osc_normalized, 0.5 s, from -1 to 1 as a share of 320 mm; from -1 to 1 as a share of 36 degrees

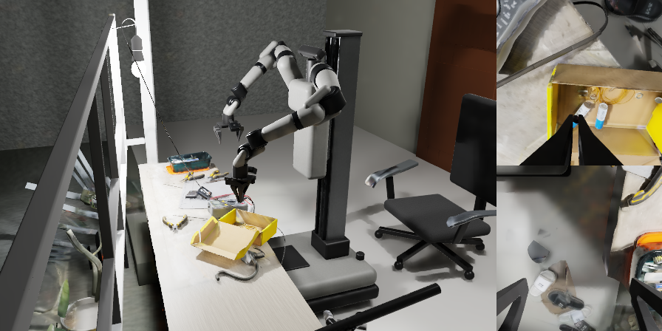R 242 -350 139, -1 2 -100, 100 -1 -1, 89. L 401 248 100, 2 6 -100, -70 72 3, 5. Camera 939 1749 816, -33 -88 -34, -93 36 0

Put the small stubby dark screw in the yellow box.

[0.000, 0.000, 0.000, 0.000, 0.000, 0.000, -0.97, -0.094, 0.254, -0.040, -0.093, 0.047, -0.135, 1.00]
